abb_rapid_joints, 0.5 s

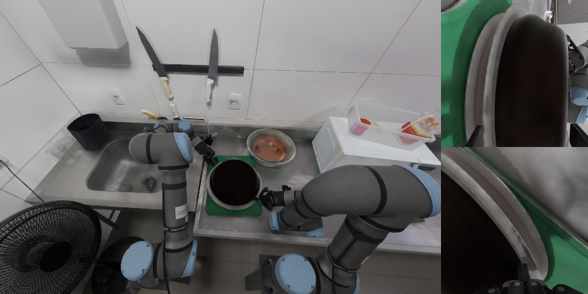R joints -88 -109 -155 14 140 64, 333 -195 56, 19 77 -61, -73 -31 -62, 0. L joints -82 -138 -74 -124 50 74, 535 43 79, -61 -73 -31, -20 -23 95, 88. Camera -65 -21 938, 65 4 -76, 7 -100 0
T_ROB_R: MoveAbsJ [-87.6,-108.9,-154.6,13.7,139.8,64.4], vmax, fine, tool0;
T_ROB_R: g_MoveTo 0.2;
T_ROB_L: MoveAbsJ [-82.4,-137.7,-74.4,-124.5,50.2,74.1], vmax, fine, tool0;
T_ROB_L: g_MoveTo 87.6;

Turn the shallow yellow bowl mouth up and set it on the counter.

T_ROB_L: MoveAbsJ [-82.7,-137.7,-75.1,-123.7,49.9,74.0], vmax, fine, tool0;
